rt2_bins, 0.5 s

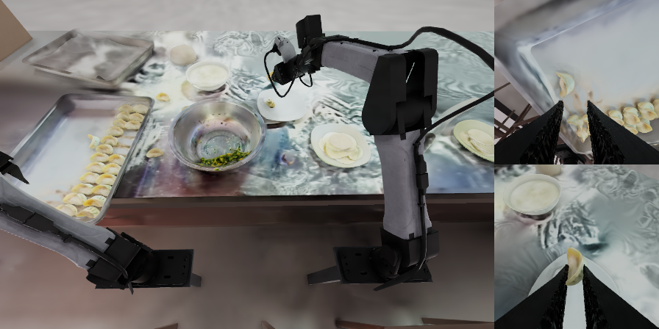R 601 -70 101, 58 43 -70, 60 -80 1, 21. L 184 628 71, -2 -3 -100, 91 -42 0, 36. Camera -59 51 541, 54 -2 -84, -2 -100 1

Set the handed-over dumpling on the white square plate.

0 130 126 116 127 128 127 200 126 134 123 128 127 129 154
